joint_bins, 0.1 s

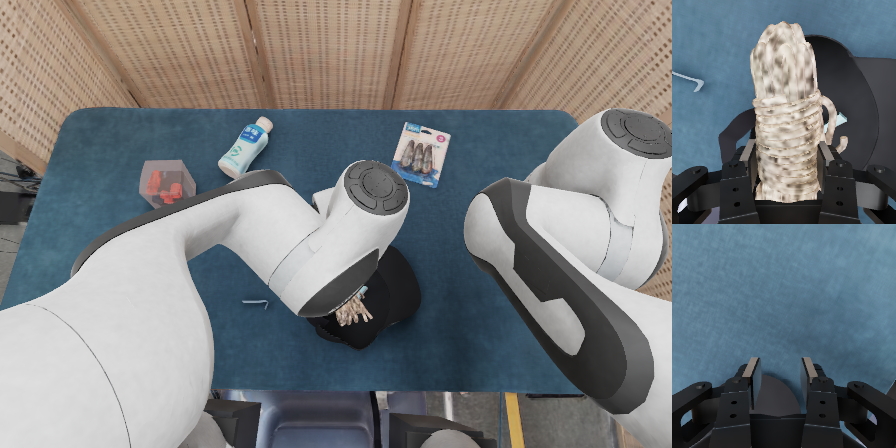R joints -10 -22 4 -155 2 132 9, 381 -287 223, 0 0 -100, -87 -49 0, 30. L joints -17 -10 -24 -148 -1 133 -109, 317 -11 180, -3 11 -99, 40 -91 -11, 39. Camera 145 -16 843, 38 2 -92, 7 -100 1

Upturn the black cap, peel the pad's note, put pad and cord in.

128 128 128 128 128 128 128 90 128 129 127 130 128 127 125 0
